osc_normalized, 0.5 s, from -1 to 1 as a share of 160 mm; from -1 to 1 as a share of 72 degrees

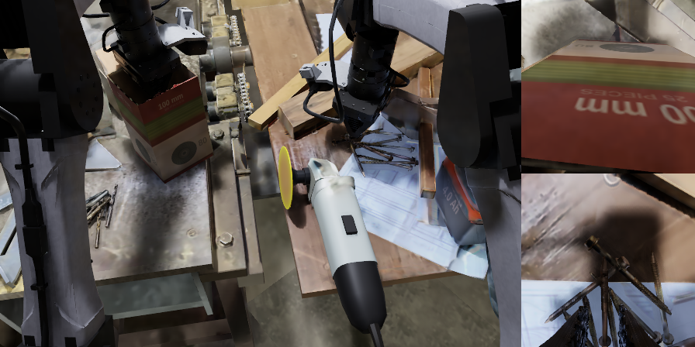R 454 -74 53, 5 2 -100, 90 -43 4, 22. L 449 259 117, 5 0 -100, -68 -73 -4, 4. Camera -83 0 567, 63 12 -77, 11 -99 -6

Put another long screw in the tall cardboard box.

[-0.003, -0.003, -0.001, 0.002, -0.001, -0.001, 0.53, 0.006, 0.001, 0.011, 0.002, -0.007, -0.001, 1.00]
